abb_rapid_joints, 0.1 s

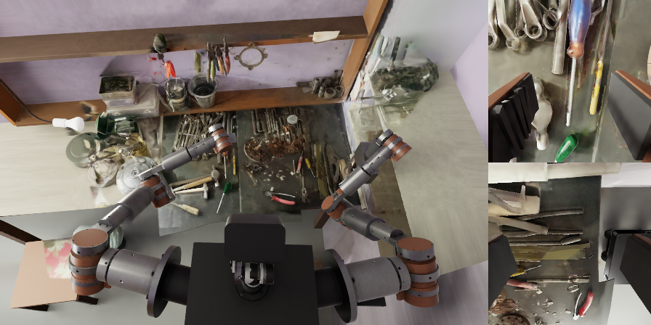R joints -52 97 137 -113 -39 131 38, 461 -447 184, 1 1 -100, -100 0 -1, 72. L joints -139 -90 144 -72 -24 94 -76, 602 142 133, 29 1 -96, 23 -97 6, 48. Camera -149 17 1300, 51 1 -86, 3 -100 0
T_ROB_R: MoveAbsJ [-52.4,97.3,136.6,-113.3,-38.9,130.8,37.9], vmax, fine, tool0;
T_ROB_R: g_MoveTo 71.9;
T_ROB_L: MoveAbsJ [-139.4,-90.2,144.3,-71.9,-24.4,94.0,-76.3], vmax, fine, tool0;
T_ROB_L: g_MoveTo 47.7;

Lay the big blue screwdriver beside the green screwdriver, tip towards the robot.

T_ROB_R: MoveAbsJ [-52.5,97.1,136.7,-113.3,-38.9,130.8,37.7], vmax, fine, tool0;
T_ROB_L: MoveAbsJ [-143.7,-91.7,145.7,-65.3,-24.3,90.5,-69.3], vmax, fine, tool0;
T_ROB_L: g_MoveTo 46.8;
